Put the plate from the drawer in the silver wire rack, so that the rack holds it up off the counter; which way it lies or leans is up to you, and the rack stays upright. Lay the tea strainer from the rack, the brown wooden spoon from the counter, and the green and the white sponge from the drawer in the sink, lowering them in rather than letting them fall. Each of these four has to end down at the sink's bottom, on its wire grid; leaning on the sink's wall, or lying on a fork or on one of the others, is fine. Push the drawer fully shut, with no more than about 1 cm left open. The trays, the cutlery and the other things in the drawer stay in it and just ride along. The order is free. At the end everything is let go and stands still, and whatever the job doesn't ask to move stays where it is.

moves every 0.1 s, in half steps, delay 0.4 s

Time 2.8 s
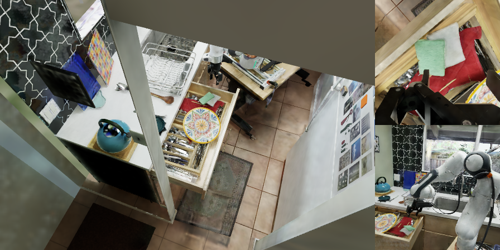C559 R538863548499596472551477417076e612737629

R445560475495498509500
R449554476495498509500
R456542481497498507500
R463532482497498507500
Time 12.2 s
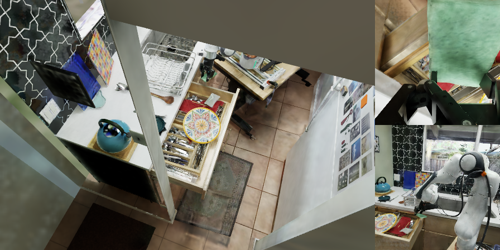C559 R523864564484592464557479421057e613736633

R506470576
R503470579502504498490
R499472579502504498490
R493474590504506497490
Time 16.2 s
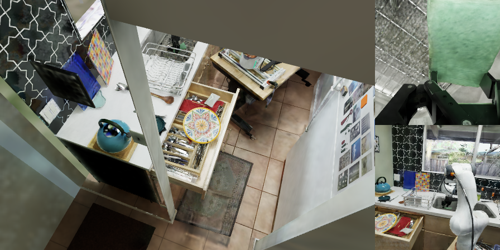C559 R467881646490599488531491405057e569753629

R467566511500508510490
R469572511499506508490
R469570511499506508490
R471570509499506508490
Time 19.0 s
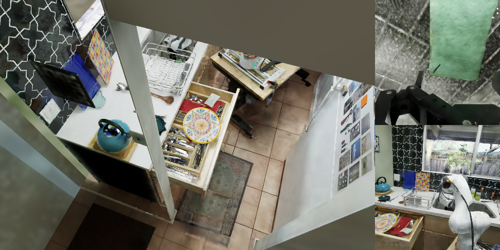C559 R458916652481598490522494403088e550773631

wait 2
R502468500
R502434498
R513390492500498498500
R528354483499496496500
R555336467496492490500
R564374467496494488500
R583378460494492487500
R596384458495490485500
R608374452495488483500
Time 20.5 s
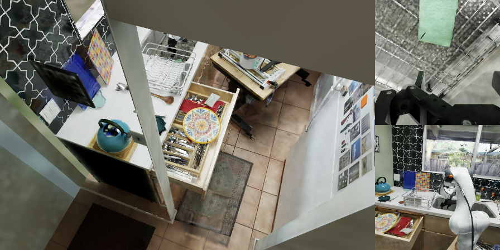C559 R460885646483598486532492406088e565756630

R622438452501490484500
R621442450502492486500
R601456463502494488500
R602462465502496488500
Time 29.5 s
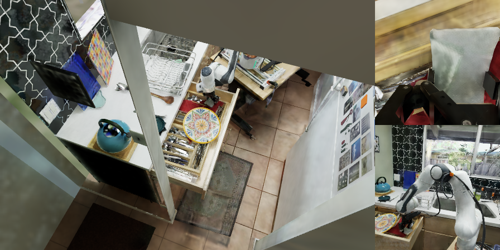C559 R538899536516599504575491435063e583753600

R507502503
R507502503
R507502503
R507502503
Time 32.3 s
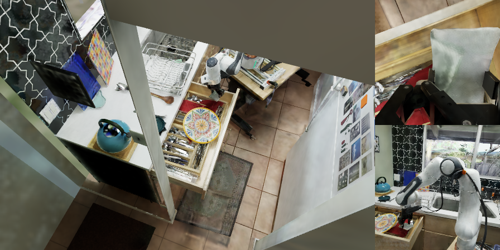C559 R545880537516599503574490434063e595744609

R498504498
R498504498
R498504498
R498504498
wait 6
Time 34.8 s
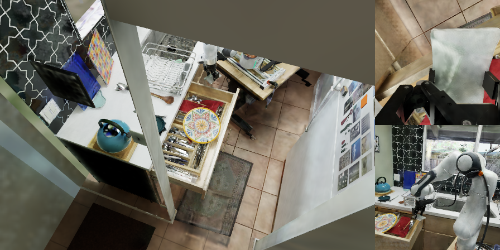C559 R536863566510599498564492423063e611737629

R489472581501506506490
R485474583501506506490
R483474584501508506490
R477474593501510506490
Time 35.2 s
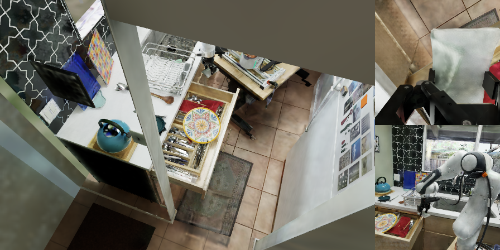C559 R531859577508600497559493420063e615736633

R484478578501508504490
R481482580501506504490
R477484581501506506490
R468486588501508506490
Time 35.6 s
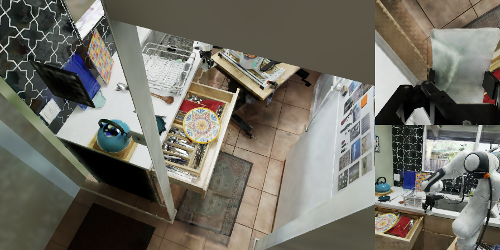C559 R526856588505600497555495417063e618736637

R476486573501506506490
R467488572501508506490
R459490570501508506490
R450492577501508508490
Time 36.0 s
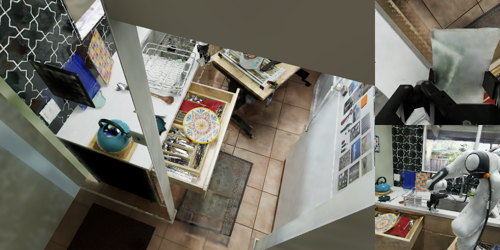C559 R521854599504600497550495414063e620736638

R456496564501506508490
R448504565503506508490
R440510565503508508490
R429514571503508508490
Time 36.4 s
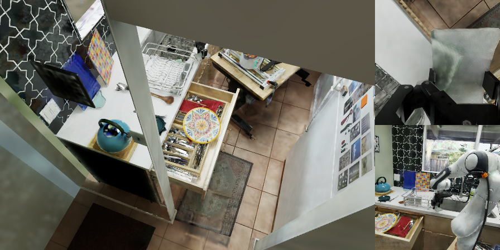C559 R516852609502600496546496411063e619736639

R439514561503506506490
R435518561505506505490
R431522562505506507490
R424524567506508509490
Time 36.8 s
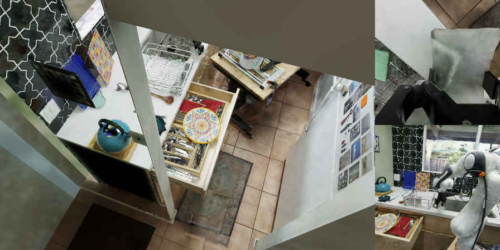C559 R510852618499600496541497409063e617736639

R436522555505506507490
R434524557503506508490
R428526556503506508490
R421528562503508508490
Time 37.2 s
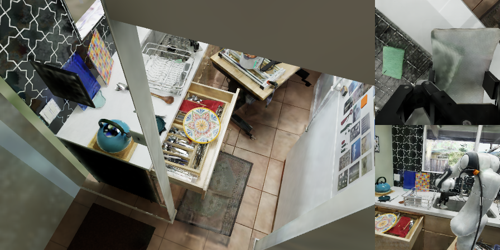C559 R502854627497600497536499407063e610736638

R433524550501506506490
R432530552501506506490
R430534552501506508490
R423538559501508508490
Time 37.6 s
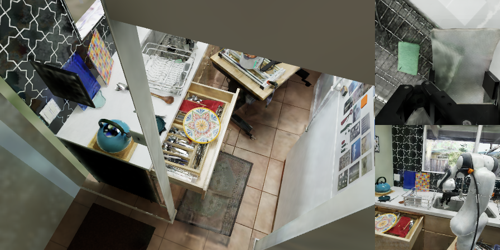C559 R493857636495600499532501405063e603738636

R437532549503506506490
R435536551503506506490
R434542553503506508490
R429546558502506510490
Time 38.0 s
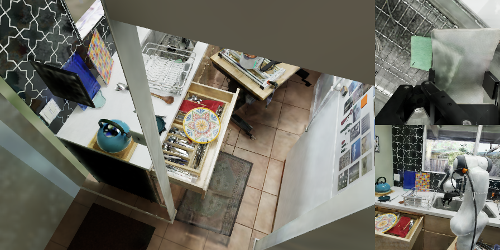C559 R485861643493600500528502404063e594740635

R439540551503504508490
R442548552503504508490
R442554552503504508490
R438562555502504510490
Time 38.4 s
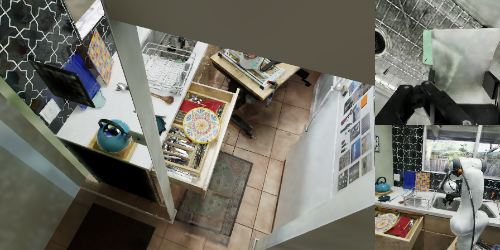C559 R477866650491600501524503403063e585743633

R449552547503502508490
R453560544503502508490
R454566540501500508490
R454576540502500510490
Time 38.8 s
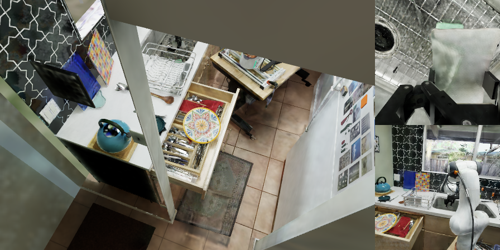C559 R471873658488599502521505402063e576747633

R461562535501500508490
R463568536501500508490
R465572534501498508490
R463580536502498510490
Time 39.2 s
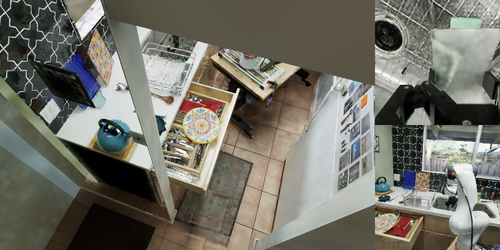C559 R466882664486599503520506402063e568753633

R469566532501498508490
R471572531503498508490
R470572527501498508490
R471570523501498508490
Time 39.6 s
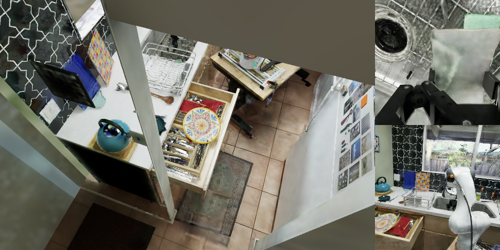C559 R463893669485599503519506402063e561759635

R473566521501498508490
R477548518501498508490
R480540511501498508490
R483532507501498506490
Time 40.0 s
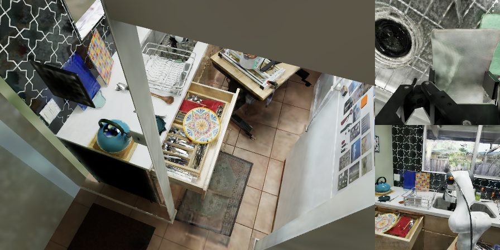C559 R461903673483599504519507402063e555766638

R484526503501498506490
R486524502501498506490
R486522502503498506490
R488520504
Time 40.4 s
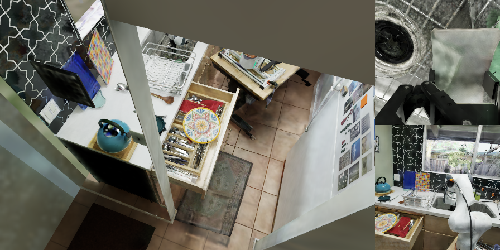C559 R459911676482598504519507402063e551771640

R488520504
R488520504
R490514502
R490510502501500506526
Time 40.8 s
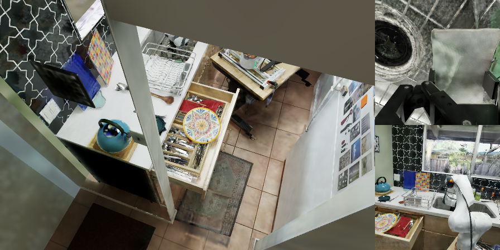C559 R459914676482598504519508402063e549774640

R492508501501500506526
R492508501501498504525
R492506501501498504515
R492502501501498504506
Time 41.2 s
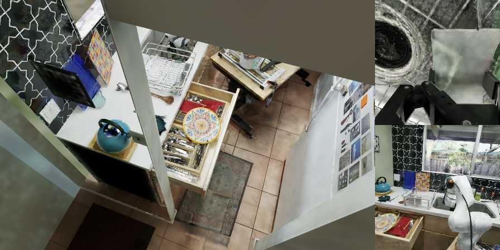C559 R459916676482598504519508402063e548775640

R492500501
R496500501
hold
hold
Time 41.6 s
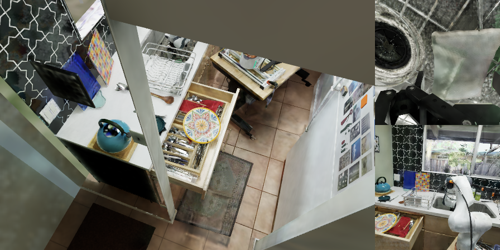C559 R458917676481598504519508402088e548776641

hold
hold
hold
hold
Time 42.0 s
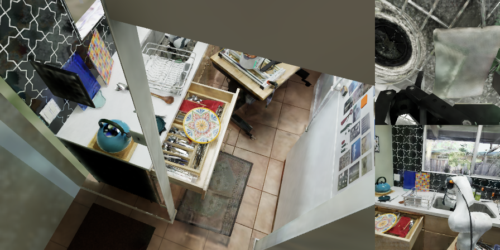C559 R457917676480598504519508402088e548776641

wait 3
R502466500
R502432498
R510386486498490500500
R522350476498484498500
R545332454495470497500
R554370459497476494500
R568374448497470492500
R577380437497462492500
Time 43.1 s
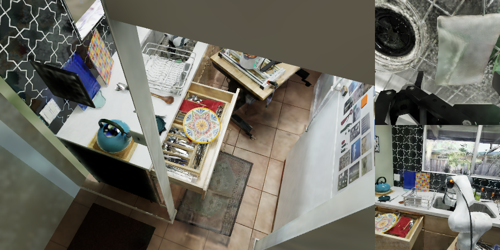C559 R454908676477597504522509403088e551771641

R578370422494454491500
R574358411492452491500
R564392431494466491500
R562390431494466491500
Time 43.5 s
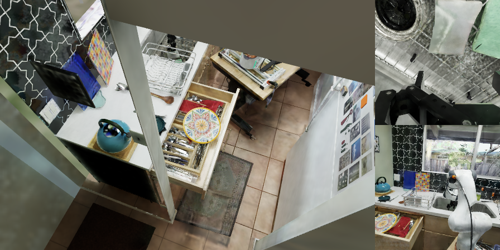C559 R456889670476597498536507407088e562759640

R559394425492464487460
R555384414491460485460
R547372403489460484460
R536364401489462484460
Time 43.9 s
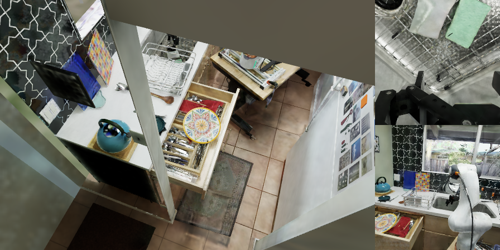C559 R460871659478597490553503416088e573750639

R528366400489462482465
R522372401491464479475
R518382398490464477486
R513388394490462477500
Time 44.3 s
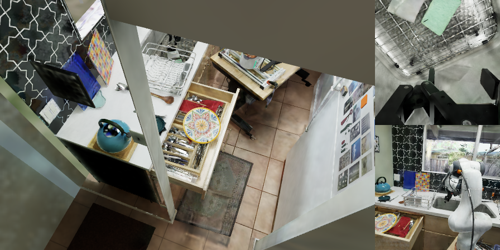C559 R465855645487597480569495428053e581745637

R508410401492466479500
R501432411493470481500
R498452417495472481500
R496474442495480483500
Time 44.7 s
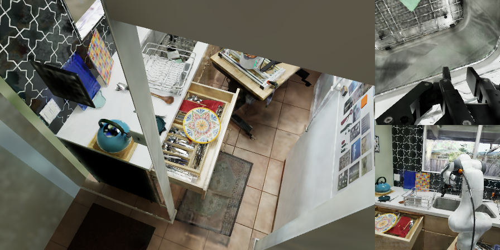C559 R467835628499596471580484443029e583744636

R496484438495480485500
R497490430495480483500
R498490417495476483500
R499492431497482484500
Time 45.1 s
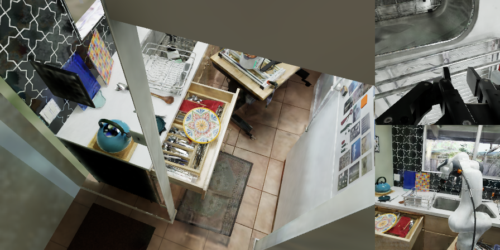C559 R467825614509594468587476456029e580746634

R499506431498482486500
R498516429500482486500
R501524421500480486500
R502522437500484488500
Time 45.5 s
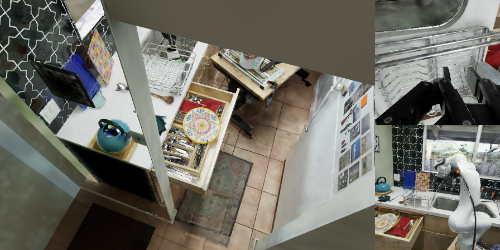C559 R467824603518592465590470467029e573749632

R501526433500484486500
R501528433498482486500
R502532425498480486500
R500528439500484488500
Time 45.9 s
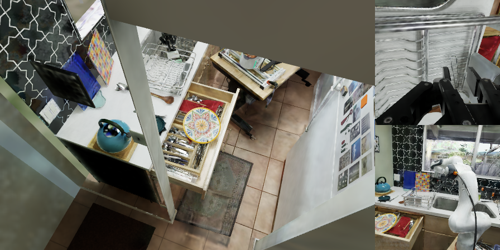C559 R466826591525590465591466477029e567754630

R501530435500484488500
R502530437498484488500
R502528437498484488500
R501528443498484488500
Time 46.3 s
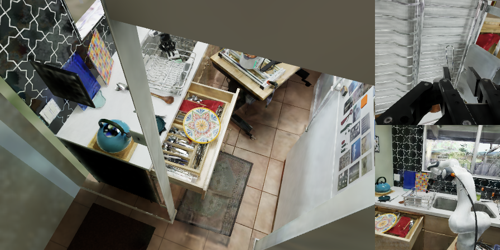C559 R466831581532588465591461486029e561760627

R501522459500488490500
R501518467500490490500
R502514475503492491500
R504512477503492491500
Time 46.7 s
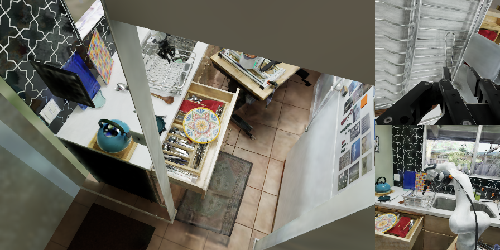C559 R466835570539585465590457496029e555767624

R505510479503494493500
R507510481503494493500
R507510483503494493500
R510510484505494493500
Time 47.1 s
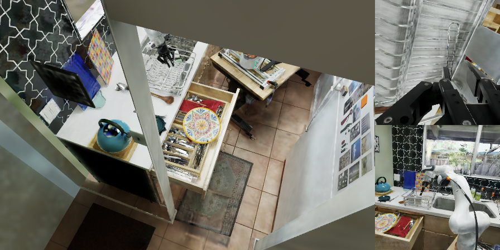C559 R466838566542584464589455500029e551772622

R510510484505494493500
R508508489505496495500
R509506492505498495500
R510504498507498495500
